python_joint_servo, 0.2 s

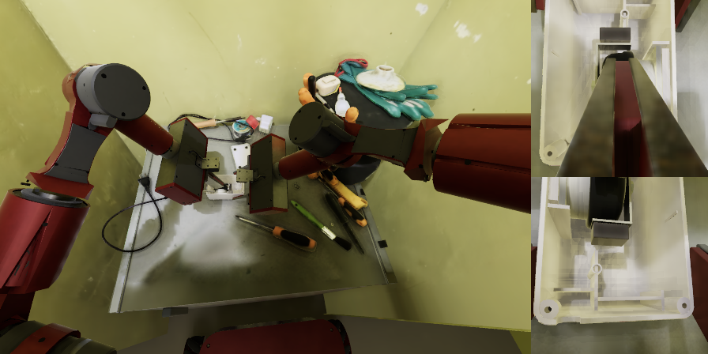R joints -8 135 -114 -34 70 -28 84, 599 101 39, 24 56 -79, 97 -6 25, 60. L joints -132 -100 110 -72 -33 101 60, 598 155 54, -1 -48 -88, -100 4 -1, 0. Camera 336 103 508, 52 -13 -85, -10 -99 9
right.servo_j([-0.139, 2.358, -1.994, -0.592, 1.224, -0.491, 1.470])
right.gripper.move(0.060)
left.servo_j([-2.295, -1.748, 1.915, -1.263, -0.577, 1.766, 1.043])
left.gripper.move(0.000)

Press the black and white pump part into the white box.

right.servo_j([-0.138, 2.358, -1.993, -0.593, 1.224, -0.491, 1.467])
right.gripper.move(0.049)
left.servo_j([-2.297, -1.747, 1.916, -1.252, -0.578, 1.759, 1.048])
